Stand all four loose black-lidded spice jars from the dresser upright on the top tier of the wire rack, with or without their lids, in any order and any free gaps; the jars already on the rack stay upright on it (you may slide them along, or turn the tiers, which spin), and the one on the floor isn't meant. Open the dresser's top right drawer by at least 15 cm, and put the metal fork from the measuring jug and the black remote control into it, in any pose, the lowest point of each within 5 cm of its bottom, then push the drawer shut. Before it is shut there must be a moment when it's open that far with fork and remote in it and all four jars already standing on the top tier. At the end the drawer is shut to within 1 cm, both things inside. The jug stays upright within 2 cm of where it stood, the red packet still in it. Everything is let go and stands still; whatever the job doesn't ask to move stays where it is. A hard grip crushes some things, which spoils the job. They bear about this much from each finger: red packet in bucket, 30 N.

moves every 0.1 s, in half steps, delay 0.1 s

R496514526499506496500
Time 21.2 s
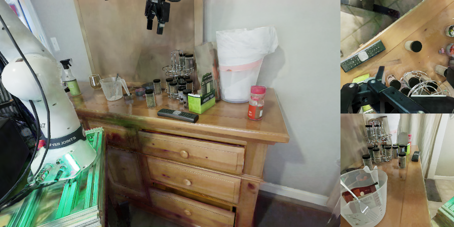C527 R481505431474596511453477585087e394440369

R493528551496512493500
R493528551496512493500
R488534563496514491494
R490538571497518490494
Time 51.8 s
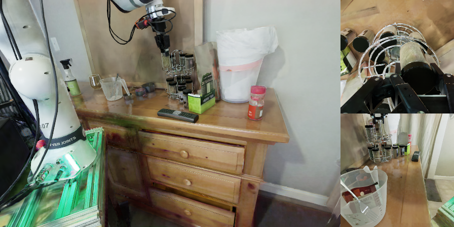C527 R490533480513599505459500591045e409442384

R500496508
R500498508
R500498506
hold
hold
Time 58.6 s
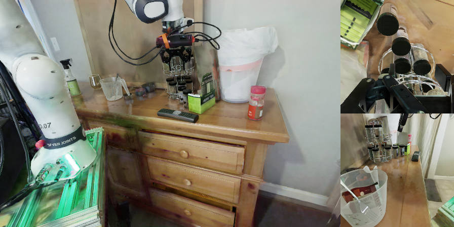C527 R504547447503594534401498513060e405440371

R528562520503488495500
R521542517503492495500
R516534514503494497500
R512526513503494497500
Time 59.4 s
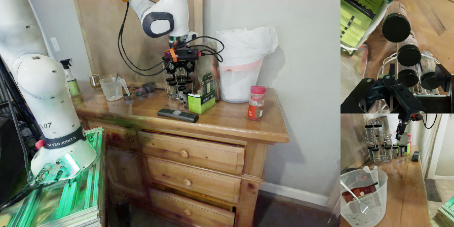C527 R507559450501594534400498507060e414442379

R505524511
R504520509
R504514507
R506510507
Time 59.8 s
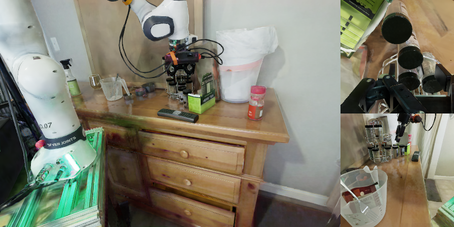C527 R507562451501594534400499507060e415442380

R505506505
R505504505
R503504505
R503504505
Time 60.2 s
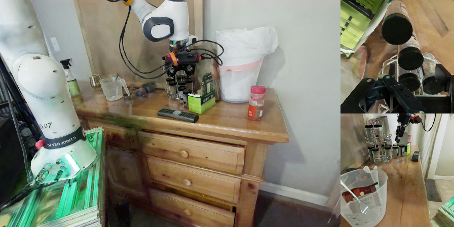C527 R507562451501594534400499507060e416442380

R503504503
R501504502
hold
hold
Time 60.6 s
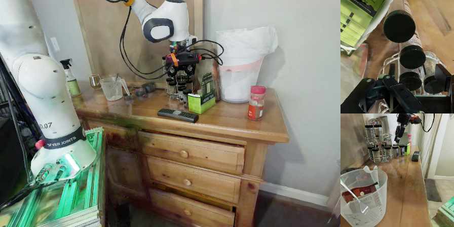C527 R508563452502593535400500506060e416443381

hold
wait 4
R498504501
R499510502
R499514504
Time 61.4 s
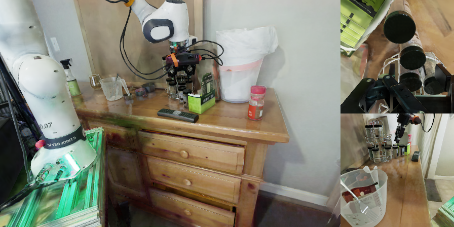C527 R507563452502593536400500506060e416443381

R500518506
R502522508
R503522510
R503520510
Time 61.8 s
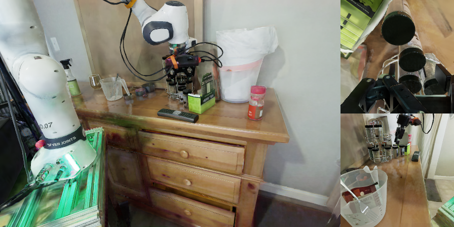C527 R507565453502593536400500506060e417443382

R503520510
R504520509
R504520509
R504522509
